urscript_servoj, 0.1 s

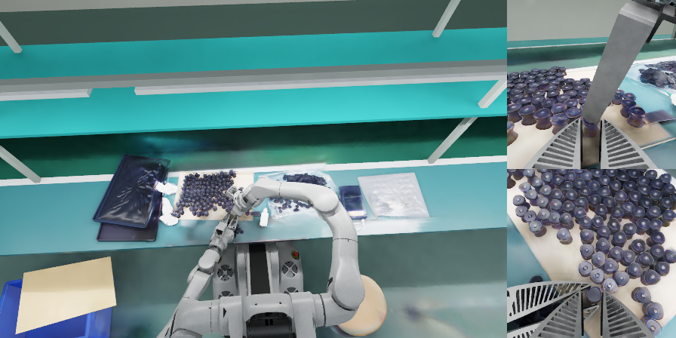R joints 9 -13 -111 -81 121 -45 -24, 531 108 52, 23 27 -93, 75 -66 -1, 24. L joints 110 29 13 -117 -20 14 1, 525 118 20, 87 -35 -34, -37 -93 0, 23. Camera -88 41 1421, 54 -3 -84, -6 -100 0
servoj([0.1521, -0.2238, -1.9420, -1.4213, 2.1120, -0.7933, -0.4276]) # right
rq_move(205) # right
servoj([1.9216, 0.5027, 0.2239, -2.0387, -0.3430, 0.2405, 0.0244]) # left
rq_move(206) # left

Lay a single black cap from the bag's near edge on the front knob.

servoj([0.1870, -0.2586, -1.9310, -1.4757, 2.1420, -0.8066, -0.4558]) # right
rq_move(187) # left
